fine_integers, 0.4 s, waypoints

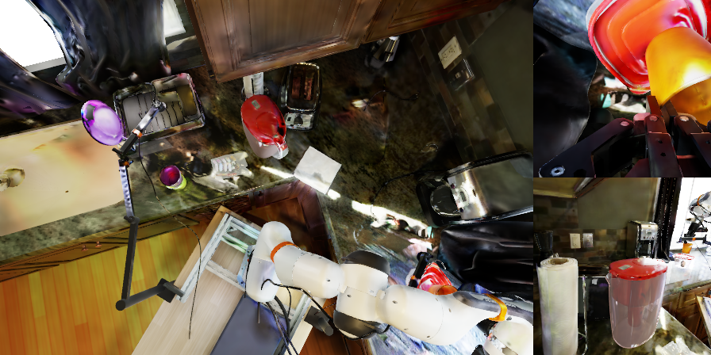R 219 -619 208, 30 33 -89, -51 85 14, 6. Camera 37 39 1354, 18 10 -98, 50 -86 1
21943,-61925,20829,-6871,26436,3486,631

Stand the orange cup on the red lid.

22567,-61580,20443,-6649,26654,3374,30
